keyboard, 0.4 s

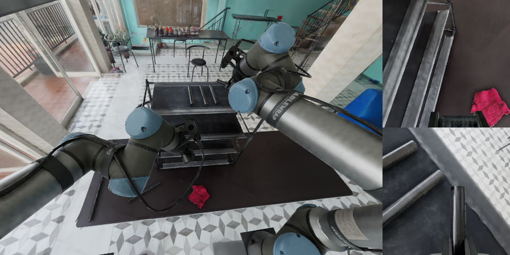R 200 345 576, -11 79 60, 55 -46 70, 15. L 25 496 298, 42 86 29, 36 13 -92, 36. Camera 952, 5 76 65, 100 -6 0

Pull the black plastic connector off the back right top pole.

R> a5 f18 w1 k8 e32 j19 x14 L> d1 f114 s2 k5 e4 j10 x36
